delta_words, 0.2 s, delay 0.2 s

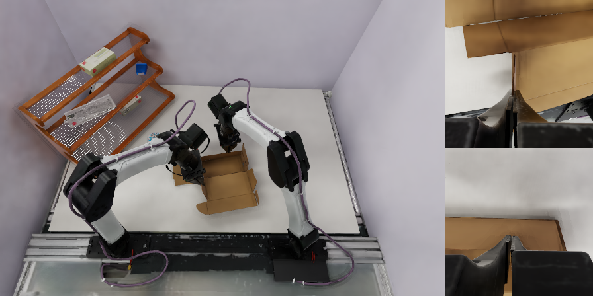R 62 909 551, -3 97 22, 97 -2 23, 4. L -33 883 396, 32 94 9, 92 -33 23, 2. Camera 969, 4 85 52, 100 -5 0

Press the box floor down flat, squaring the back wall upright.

R left 7 up 17 away 22 tipnear 1 close 1 L left 1 away 3 tipaway 1 ccw 1 close 2
